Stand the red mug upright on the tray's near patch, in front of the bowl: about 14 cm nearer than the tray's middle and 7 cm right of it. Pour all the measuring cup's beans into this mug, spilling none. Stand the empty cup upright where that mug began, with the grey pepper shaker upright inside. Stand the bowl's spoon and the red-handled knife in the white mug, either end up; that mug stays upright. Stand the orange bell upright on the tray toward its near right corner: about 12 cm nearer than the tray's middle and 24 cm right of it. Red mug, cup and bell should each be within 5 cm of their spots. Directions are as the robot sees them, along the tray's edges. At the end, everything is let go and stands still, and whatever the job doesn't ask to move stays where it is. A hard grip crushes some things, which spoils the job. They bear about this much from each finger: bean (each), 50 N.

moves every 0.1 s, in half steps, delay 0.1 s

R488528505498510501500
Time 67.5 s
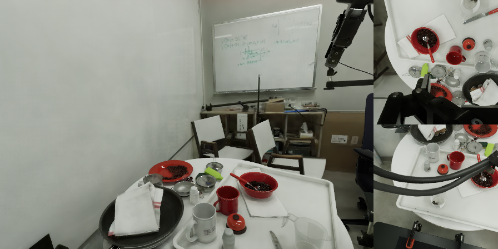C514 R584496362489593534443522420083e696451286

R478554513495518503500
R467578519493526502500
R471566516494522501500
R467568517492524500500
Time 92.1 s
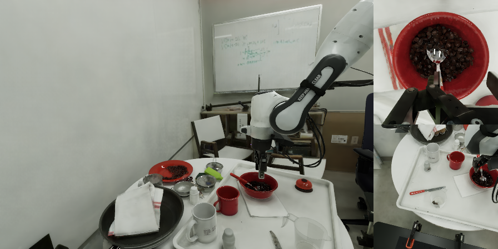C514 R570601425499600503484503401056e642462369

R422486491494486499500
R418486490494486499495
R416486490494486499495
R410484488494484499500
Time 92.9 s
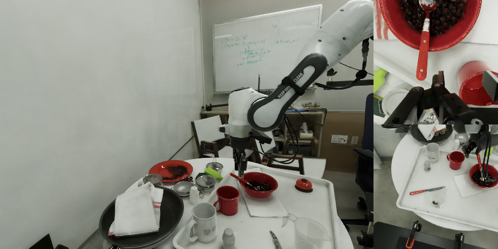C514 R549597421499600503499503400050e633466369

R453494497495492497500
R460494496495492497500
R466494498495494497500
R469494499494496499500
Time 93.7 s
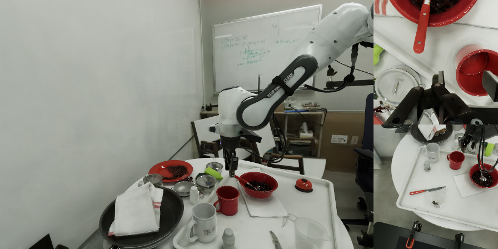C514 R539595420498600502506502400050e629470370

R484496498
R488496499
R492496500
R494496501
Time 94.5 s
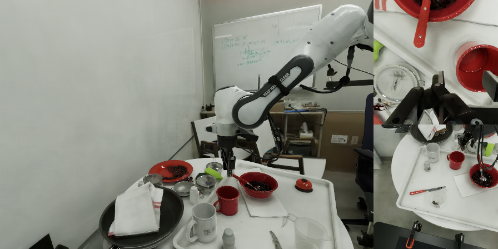C514 R537595420500600501507501400050e628471371

hold
hold
hold
hold
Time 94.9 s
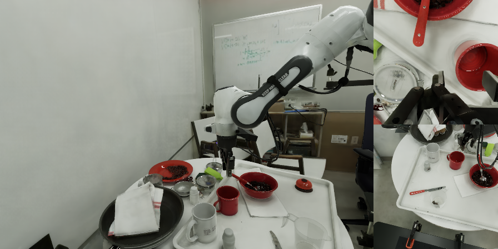C514 R537595420500600500507500400050e627472371

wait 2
R495528497
R487556495
R483576494
R481570502
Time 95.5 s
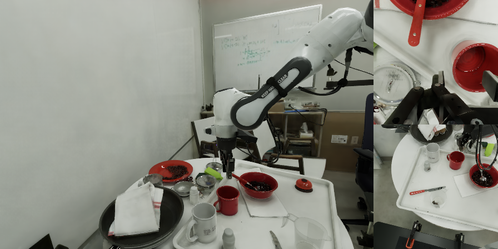C514 R537598418500600498507498400050e627473372

R485566509
R490556516508502502500
R493550521508502502500
R495544521510502502500
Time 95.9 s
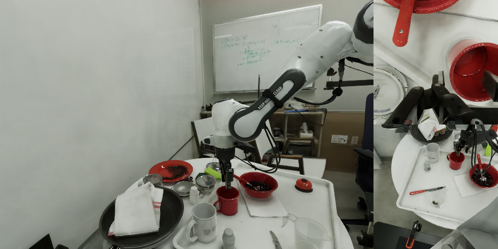C514 R535608416500600496508496400050e623479374

R495538519510500502500
R496532517510500502500
R496528517508502500500
R496526517508502500500
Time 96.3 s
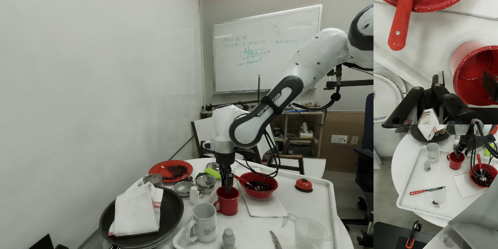C514 R535612417500600496508496400050e622481375

R496526517510502500500
R496526517510502500500
R496520517510502500500
R496514516510502502500
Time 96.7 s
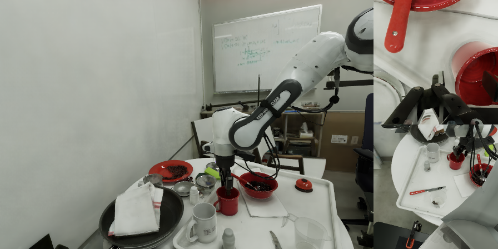C514 R535615417500600496508496400050e621483375

R498510518510502502500
R498506516510502500500
R500506516508502500500
R498506516508502500500
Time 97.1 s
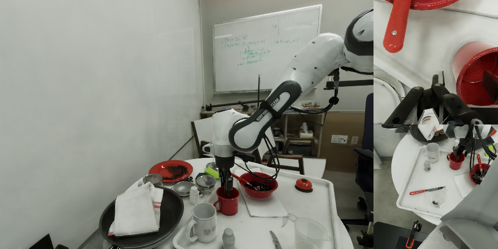C514 R535615417500600496508496400050e621484375

R499506512508502502500
R498506508
R500504502
hold
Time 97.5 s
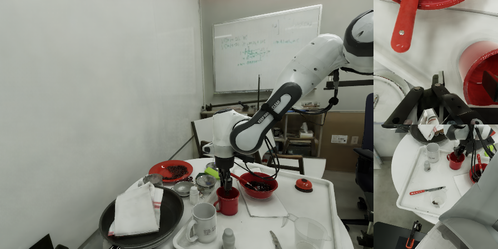C514 R534616419499600500507500400050e621484375

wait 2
R504498499
R504498499
R504498499
R502498499
R502498499
R502498499
R502498499498500500460
R502498499498500500460
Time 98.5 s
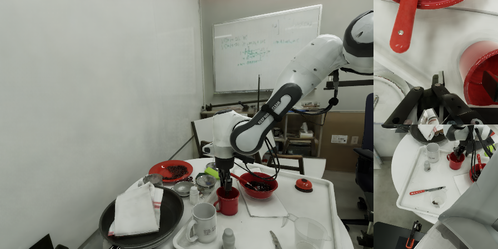C514 R534617419499600500507500400048e621484375

R502498499498500500460
R502498499498500500461
R502498499498500500471
R502498499498500500480
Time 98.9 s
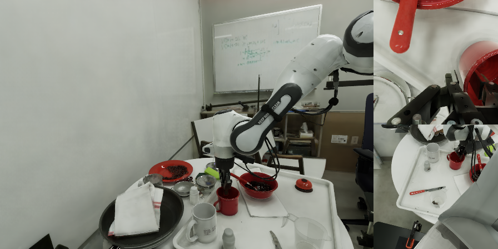C514 R534617419499600500507500400011e621484375

R502498499498500500489
R502500499498500500492
R503502497498500500493
R503502497498500500493
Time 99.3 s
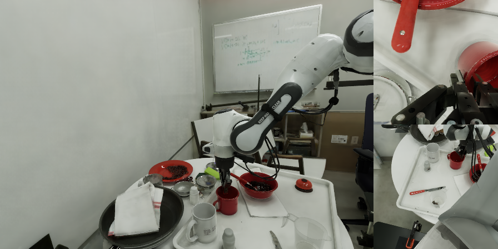C514 R534616419499600500507500400008e621484375

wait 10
R500452498
R500404498
R529374493502486500493
R562358490504472501493
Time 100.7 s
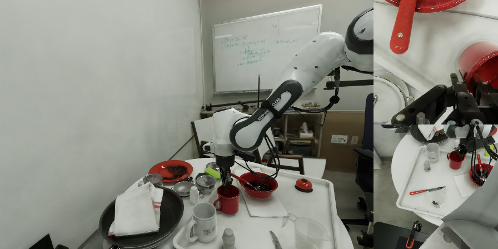C514 R535611418500600498509498400008e624480374

R591388483504464501493
R609424477504462499493
R607454475504464501493
R599472475505464503493
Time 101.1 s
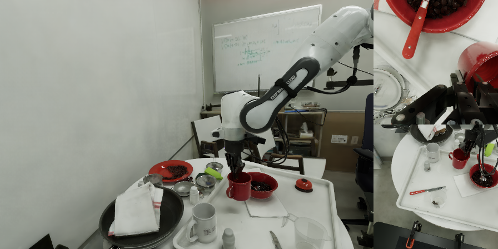C514 R549599416502600497528497404008e633468371

R591478475505464505493
R583478479507464506493
R582476483507464506493
R582474485509462506493
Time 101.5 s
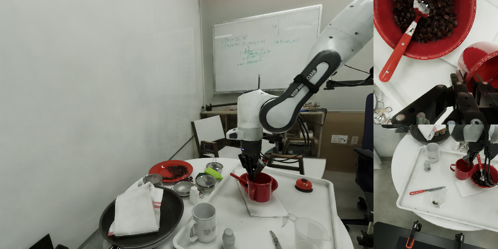C514 R561599412502600496543495410008e640462368

R579472486509464506493
R581472487509462506493
R583472487509462506493
R579474490509464506493
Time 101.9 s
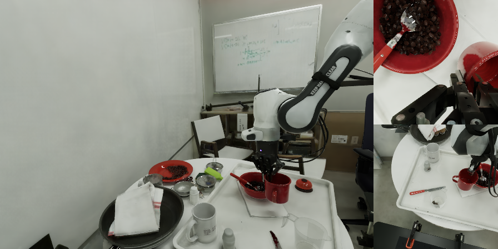C514 R575599408502600495559495420008e647456364

R579478490509464506493
R579480490509462506493
R575482489509464506493
R570500492509466506493
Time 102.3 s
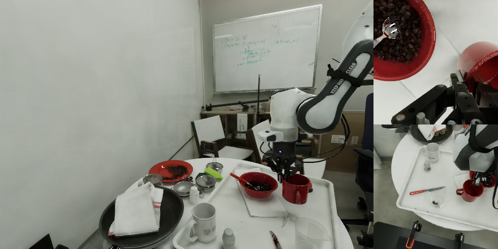C514 R591599404502600495576495435008e653451359

R563518495511468507493
R554530499511470507493
R535524507511478505493
R513530515509486506493
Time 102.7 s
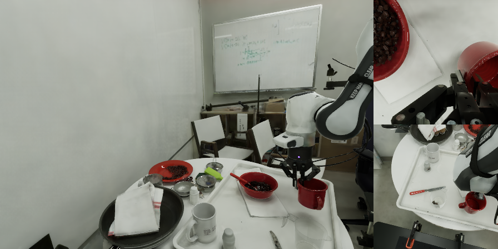C514 R601604400502600495583496445008e656450357

R492532523509492506493
R482538524509496506493
R474540522509498506493
R469536525506500508493
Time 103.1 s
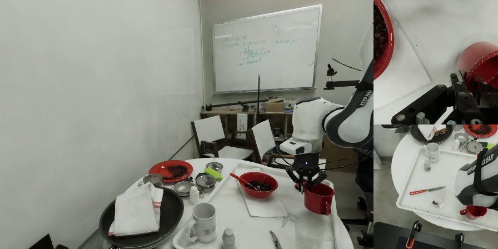C514 R605609399503600497586496449008e656452360

R469528527506502508493
R470524532506502508493
R472520532509502506493
R472520530509502506493
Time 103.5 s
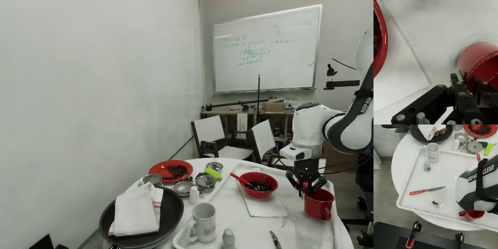C514 R605614399503600496586496450008e655455364

R470520530509502506493
R471514528509502506493
R471508528509502506493
R473504528509502506493
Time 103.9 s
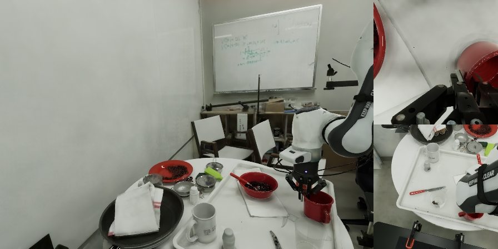C514 R605616399503600496586496450008e654456366

R472500530509502506493
R473500528509502506493
R473498528509502506493
R478500523505502505493
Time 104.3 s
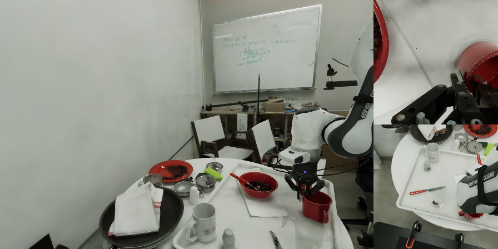C514 R604616400502600498586497450008e653457366

R484500515
R492502508
hold
hold
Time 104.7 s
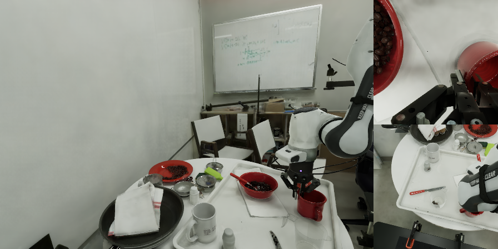C514 R601616403500600499586500449008e653458367

hold
R500500498500500500533
R500500498500500500533
R500500498500500500532
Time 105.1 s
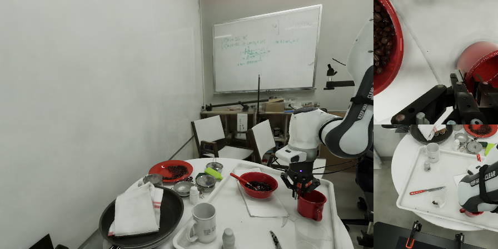C514 R601616403500600500586500449013e653458367

R502500499500500500522
R502500499500500500514
R502500499500500500505
hold
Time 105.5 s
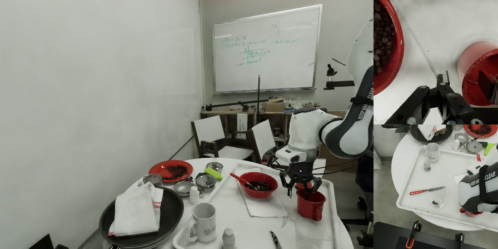C514 R601616403500600500586500449040e653458367

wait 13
R500454500
R498408500500498500500
R491398487492484498500
R492402475487468495500
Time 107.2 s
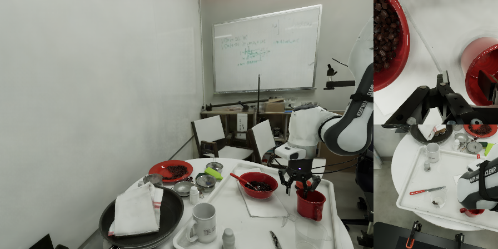C514 R599612403497600499586502449040e654456365

R489430460481458493505
R483458451477454494505
R478476447474452496506
R471482452472450497500
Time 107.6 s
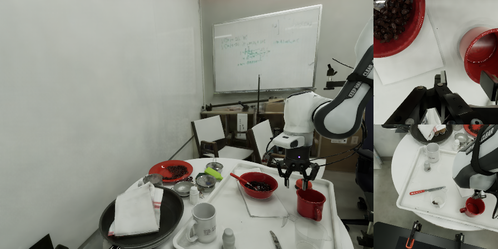C514 R596602397502600491595496469045e657451359

R463484456471450499500
R455486458469452501500
R451486457467452502505
R449486457464452504505
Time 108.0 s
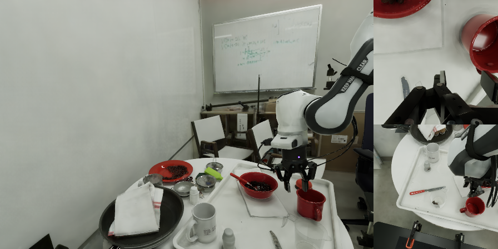C514 R592600392508598482599491493048e657452361

R447486456464452504506
R445486454464452504500
R444486451462452503500
R442484451463452501500
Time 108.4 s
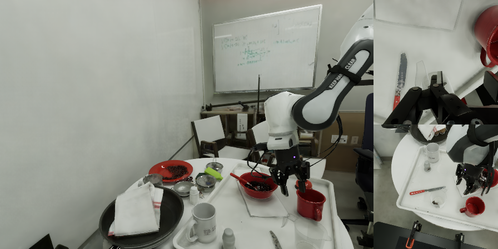C514 R587600386514595473598490518054e656456366

R454484462470466503500
R455484464472468504500
R462484468472470504500
R466482469473470502500
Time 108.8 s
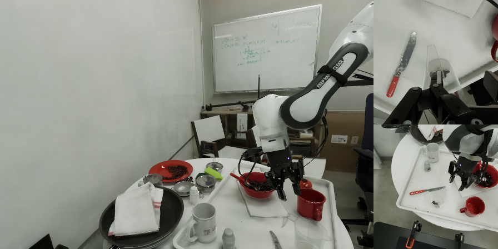C514 R582599382520592467594492534054e654461371

R469482476477476503500
R471482476479480503506
R473482477481480502506
R475482477481480502505
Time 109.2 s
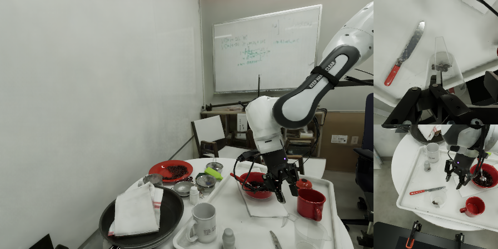C514 R580599380523590464590494543057e652463373

R473482477481478502500
R473482477481478502500
R476482480481480502500
R481484485483486502500
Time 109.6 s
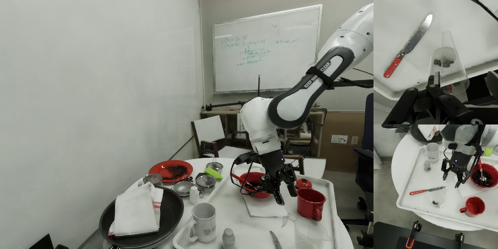C514 R578599377527589462586496551060e650465374

R486484488487490503500
R490484491487492501500
R492484492489494502500
R492484492489494502500
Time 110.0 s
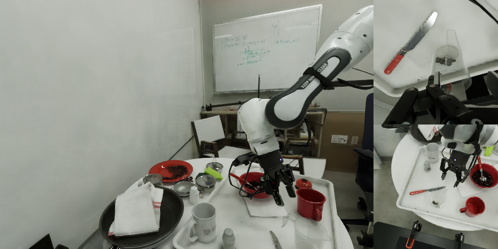C514 R577598377528588461585497553060e650466375

R490486491491496502500
R492490492493498502500
R496492493494500501500
R499496496
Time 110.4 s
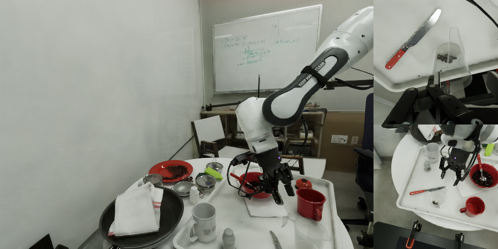C514 R576597376528587459583499555060e650467376

hold
hold
hold
hold
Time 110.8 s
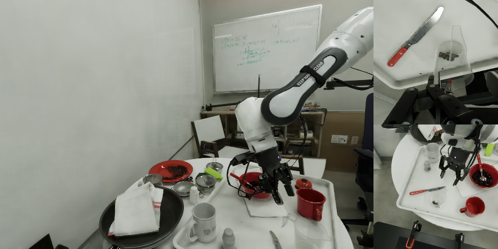C514 R576597376528586458583500555060e650468377

hold
R505526495502504500500
R509548490502508500500
R512564486502510500500
R509558488502508500500
R507556489504506499500
R502552492506502499500
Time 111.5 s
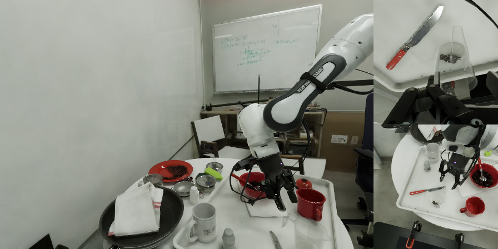C514 R577602374526585454585502552060e650470378

R501548496510500500500
R500546498511500498500
R502540499511500498500
R502538500511500498500
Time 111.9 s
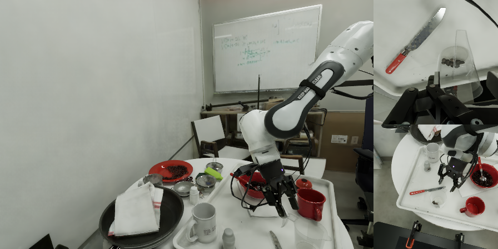C514 R578607372526584453586502551060e649473380

R503536503510500500500
R503536503510500500500
R504534501510500500500
R503530503511500498500
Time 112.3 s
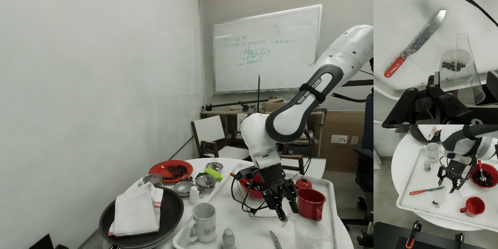C514 R578610372525584453586503551060e649474381

R501524502511498498500
R501520504511498498500
R499516506511498498500
R501516506511500498500
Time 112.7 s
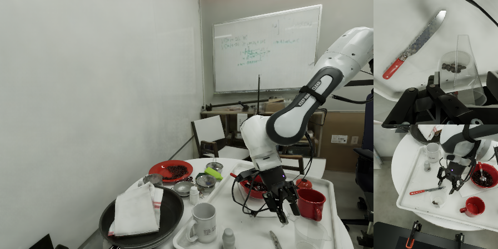C514 R578611371526584453586502551060e648475382

R500516508511500498500
R501514504508500500500
R501508502
R502504500
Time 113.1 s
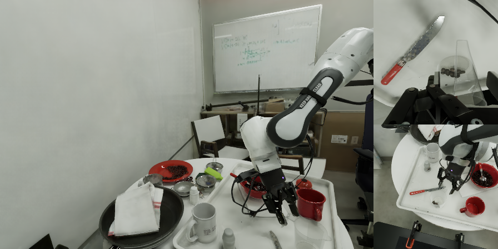C514 R578613372526586456586500551060e647475381

hold
hold
hold
hold
